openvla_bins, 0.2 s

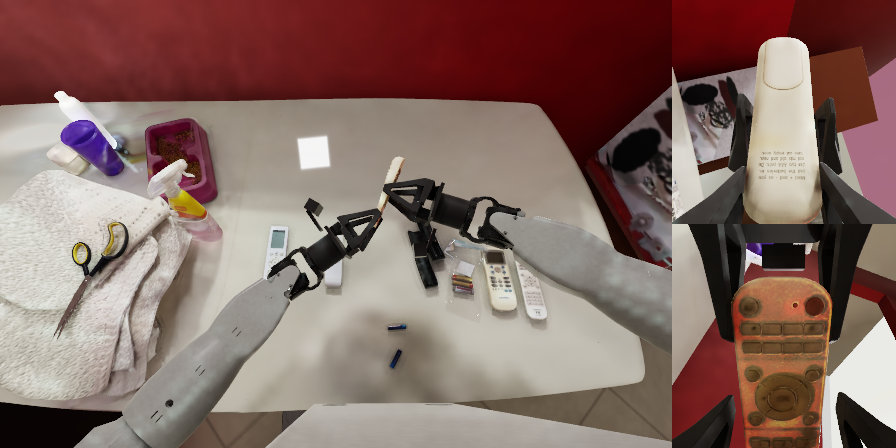R 105 -61 645, -93 -31 21, -16 -16 -97, 62. L 77 -13 644, 81 -58 -4, -16 -16 -97, 44. Base. Head 0 65. Camera 810, 0 -43 -90

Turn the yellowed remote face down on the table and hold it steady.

139 130 121 130 126 128 177 128 128 128 128 128 128 0 128 128 128 128 128
